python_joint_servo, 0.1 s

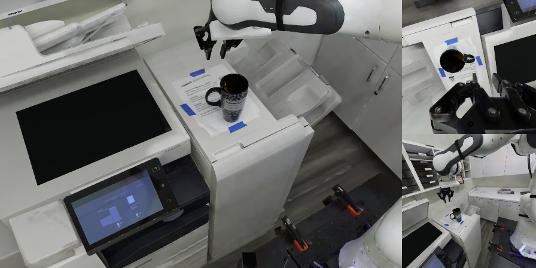R joints 9 1 1 -108 3 118 25, 598 110 285, 12 9 -99, 32 94 12, 36. Camera -8 529 955, 49 -30 -82, -53 -85 0
arm.servo_j([0.153, 0.019, 0.010, -1.879, 0.057, 2.061, 0.445])
arm.gripper.move(0.036)

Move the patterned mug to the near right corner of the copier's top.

arm.servo_j([0.131, 0.022, -0.018, -1.909, 0.005, 2.012, 0.503])
